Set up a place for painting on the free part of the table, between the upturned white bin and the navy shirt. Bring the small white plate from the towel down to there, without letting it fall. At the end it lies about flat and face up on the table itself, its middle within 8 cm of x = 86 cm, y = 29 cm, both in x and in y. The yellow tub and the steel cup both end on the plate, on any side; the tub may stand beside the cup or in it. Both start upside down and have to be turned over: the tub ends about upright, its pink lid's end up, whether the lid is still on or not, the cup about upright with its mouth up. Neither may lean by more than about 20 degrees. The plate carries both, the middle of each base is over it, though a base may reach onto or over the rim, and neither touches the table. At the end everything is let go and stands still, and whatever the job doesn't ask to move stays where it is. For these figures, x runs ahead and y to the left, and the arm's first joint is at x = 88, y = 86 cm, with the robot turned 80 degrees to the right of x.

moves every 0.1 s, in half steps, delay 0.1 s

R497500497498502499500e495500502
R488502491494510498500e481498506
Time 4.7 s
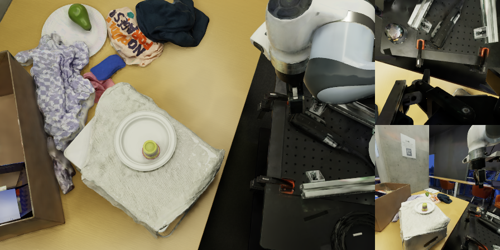C573 R556728338524597494498494400088e647616317

R475506482487524495500e457496512
R457508471478540490500e429496518
R434510464471554485500e396496527
R412512462465564478500e366502533
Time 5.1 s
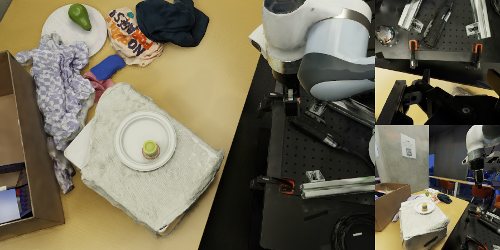C573 R553729334524596482483486402088e641616319

R393516462462574471500e340512538
R371522462458580465500e320524541
R353528466455586460500e305540542
R336536476455588455500e296560542
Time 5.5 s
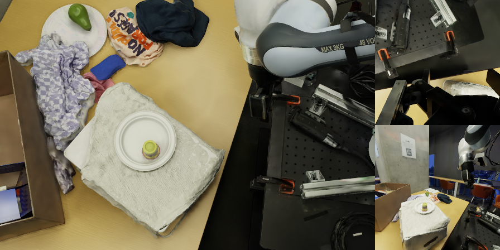C573 R537732326521586454446471421088e622618323

R323546488456588453500e295578540
R313556496458584452500e299598535
R311564503460578453500e307614530
R313572508461572455500e320628524
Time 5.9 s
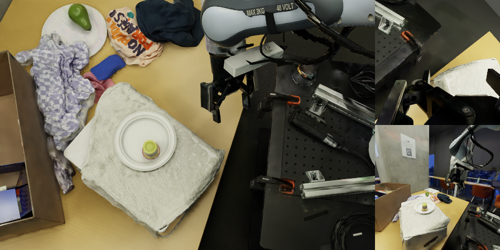C573 R513738324509569428412472462088e597628328

R322576514463566456500e335638519
R333580518466558459500e353644515
R350580518469550463500e374646512
R368576516472540468500e394640509
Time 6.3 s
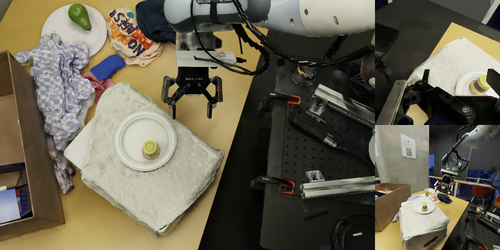C573 R492748326495555417402483495088e579642331

R386568513475532471500e412630505
R407558510479524477500e432616504
R429544507484516481500e448596502
R450528502489510485500e465570502
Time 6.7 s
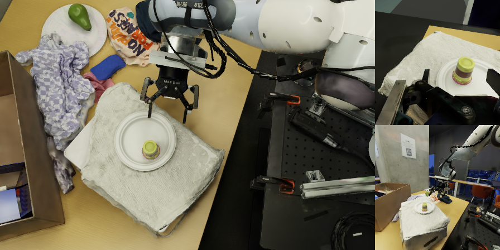C573 R475760328484545412401496516088e567659332

R469510503493504489500e478544500
R480498501497502492500
R487490501498500495500
R491490501
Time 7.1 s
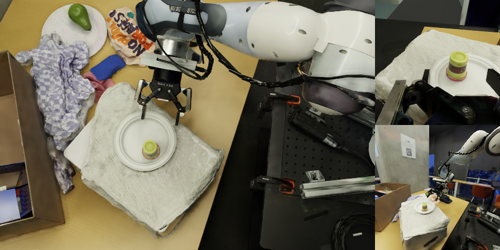C573 R472763328483544412402499518088e564664332

R491490501498500495500
R494492500496500494500
R494496500
R496500500
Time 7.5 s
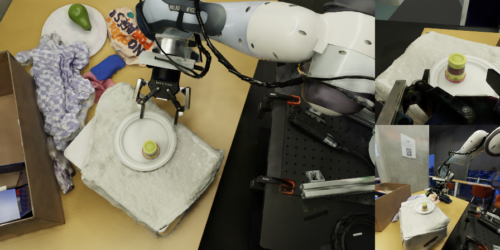C573 R472761328484543411402501518088e564665332

R497504501
hold
hold
hold
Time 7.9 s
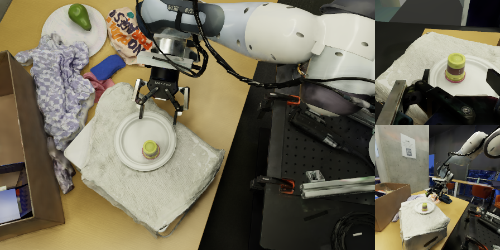C573 R471762328485543411402502518088e563666332

hold
R500496500
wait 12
R496506488
R488514474
R482528457
R477542442
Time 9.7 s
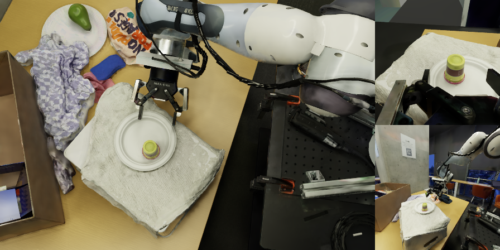C573 R470761326485542410402501517088e563666331

R477554438
R476562440
R480558450
R483552461506502500500
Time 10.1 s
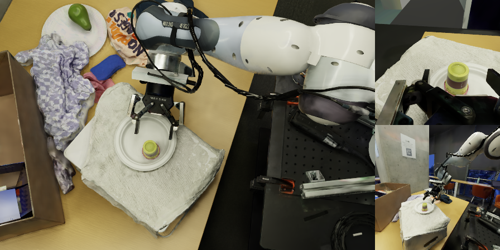C573 R468766316486541410401502517088e561668328

R486540480506504500500
R489530494506504502500
R491522501
R492520503
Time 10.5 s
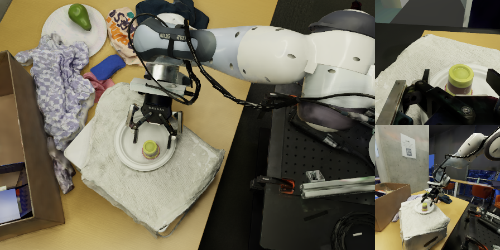C573 R467769313486542410401502517088e561669326

R494520504504502501460
R494520504504502501460
R495518502504502501460
R496514500502502501460
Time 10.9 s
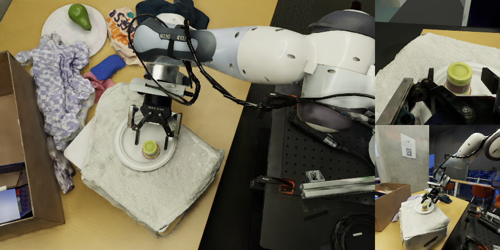C573 R467770313485543411402502518071e561669326

R498508499499500502460
R500502500499500502460
R499500502499500502460
R499498502499500502460
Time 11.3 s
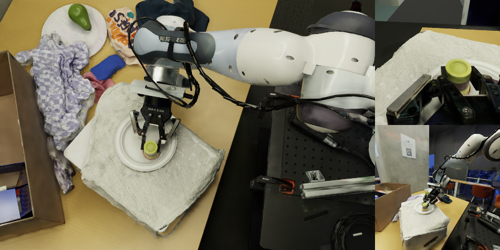C573 R467771313484543411402502518040e560670326

R499498502499500502460
R499498502499500502460
hold
hold
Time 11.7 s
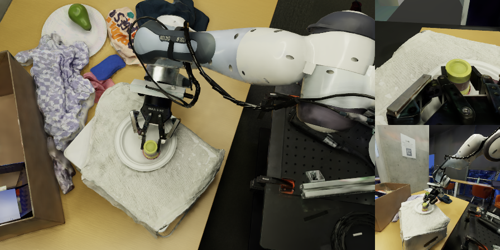C573 R466771313484543411402501518040e560670326

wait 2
R500486500507500498490
R500472500512500496490
R501456498522502491490
R506442496530504488490
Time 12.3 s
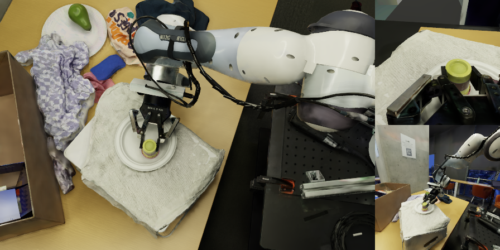C573 R465770314483544412402500519040e561669325

R515442489539504481490
R519446484545506478490
R526460478548506475490
R528476476550508474490
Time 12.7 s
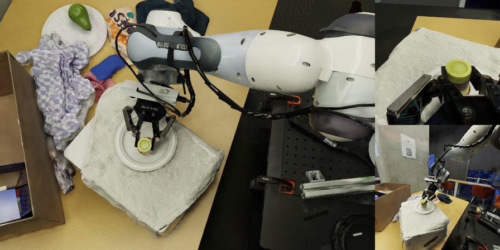C573 R463763313484562423402502521040e564660317

R530486477552508475490
R529492479552508475490
R527494480552508475490
R526492482552506475490
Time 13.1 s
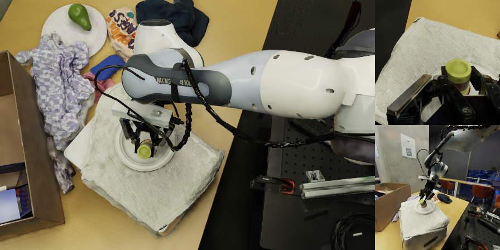C573 R464763309489578439403505524040e568654307

R523490483552506475490
R521490484554506476490
R518488486553504477490
R512488485553502477490
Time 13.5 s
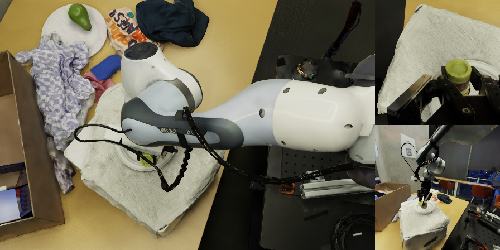C573 R466763304498592460404510527040e572653297

R507490488555500480490
R502494490555500480490
R500502489556496481490
R501506487556494481490
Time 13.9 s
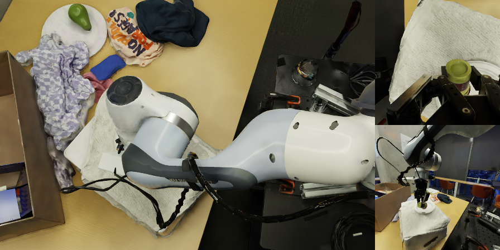C573 R468762300507599486405511528040e574655286

R503510486558492481490
R501510485558490483490
R502510484559486486490
R501510481559482490490
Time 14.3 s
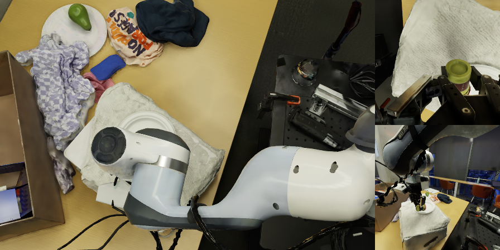C573 R468765296513599507404511525040e574661279

R499510480558480494490
R500508477556478500490
R500510478552478503490
R496510481548478508490
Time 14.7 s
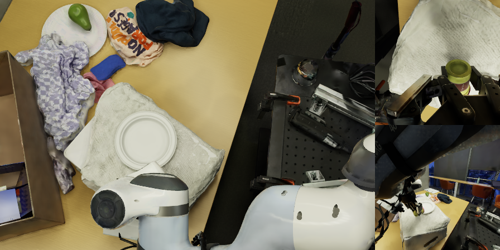C573 R469770290513594531402508516040e576670270

R492502493538486508490
R489504502529490509490
R488504510522494508490
R486502514519494507490
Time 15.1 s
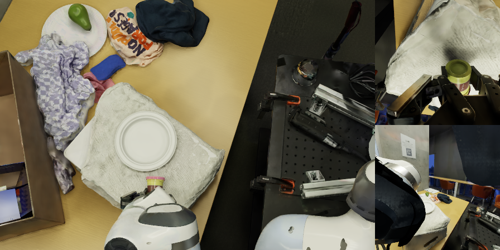C573 R470776286507588547400504508040e579677263

R488498515517496506490
R489496511515498506490
R490494509512498507490
R491492507512498507490
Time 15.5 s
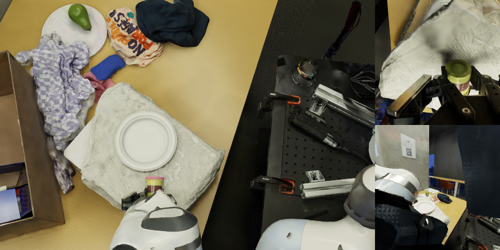C573 R470779287506587549400503506040e579679262

R491496507511498506490
R491498507511498506490
R491496507509500505490
R491496507509500505490
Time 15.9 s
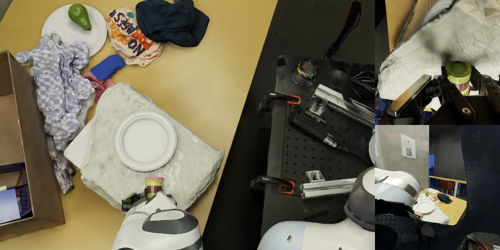C573 R470779287505586551400502506040e579680261

R491496507509500505490
R491494507509500505490
R491494507509500505490
R491494507507500505490
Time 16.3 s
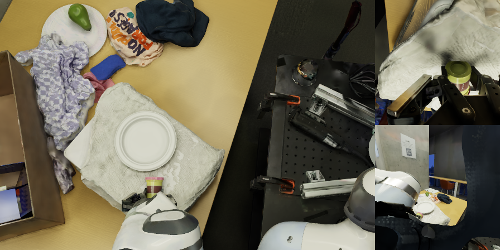C573 R469779287505586551400502506040e580680261

R491494507507500505490
R493494506507500503490
R493496506506500502490
R494496504
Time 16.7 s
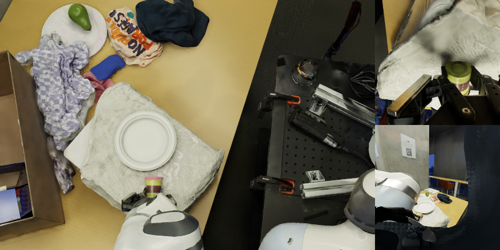C573 R469779287504585553400501506040e580681261

R494496504
R497496503
R500496500
R501496498
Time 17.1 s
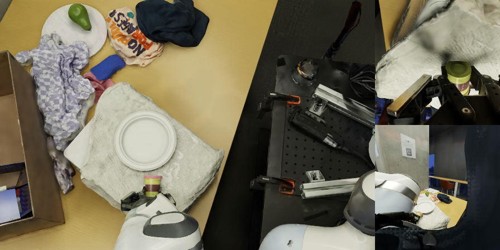C573 R468779288503584555400500506040e580682260

R501496498
R501496498
R501496498
R501496498498500499524
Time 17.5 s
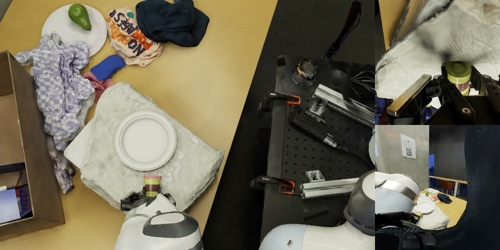C573 R468779288503584555400500506040e580682260

R503496499498500499524
R503498497498500499524
R503498497498500499518
R503498497498500499509
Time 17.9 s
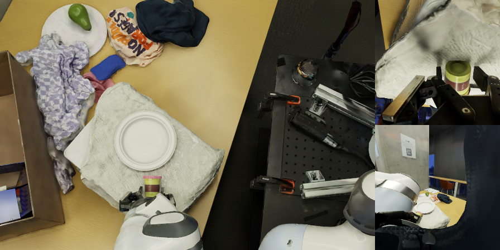C573 R468779288503584555400499506063e580682260

R503498497
R503498497
R503498497
R505500498
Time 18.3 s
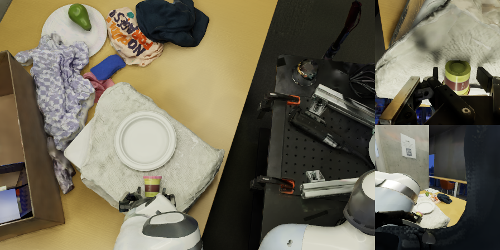C573 R468779288502584554400499506064e580682260

R504500500
R504502500
R506502500
R505486498496498499500
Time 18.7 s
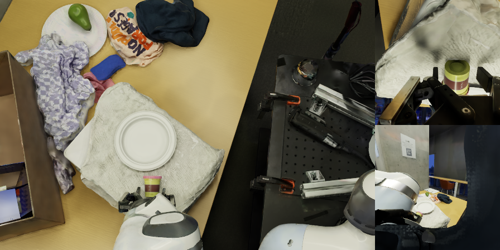C573 R468778288502584554400499506064e580681260

R505470493493494497500
R504452495484488496500
R505440498478482496500
R505442510472476496500
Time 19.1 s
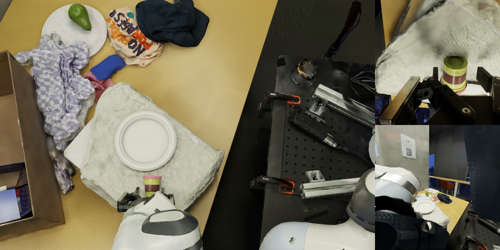C573 R467773288501586551400500502064e580676262

R509452522465472495500
R511470534459468495500
R512482541455466496500
R509488548452464497500
